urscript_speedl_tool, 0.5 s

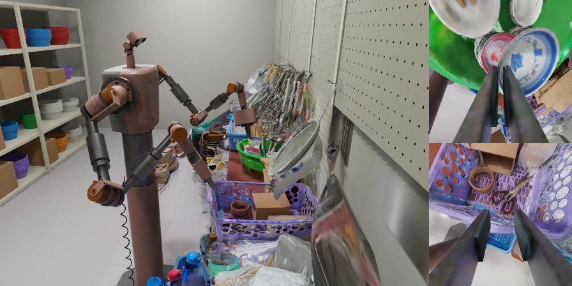R -9 605 1163, 48 87 14, 28 0 -96, 26. L 204 600 1766, 19 94 -29, 80 -32 -51, 4. Camera 819, 0 34 94, 100 0 0

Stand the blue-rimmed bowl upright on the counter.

speedl(in_tool([0.000, 0.000, 0.000, 0.00, 0.00, 0.00]), a=5) # right
rq_move(170) # right
speedl(in_tool([-0.109, -0.097, -0.018, -0.07, 0.08, 0.01]), a=5) # left
rq_move(255) # left
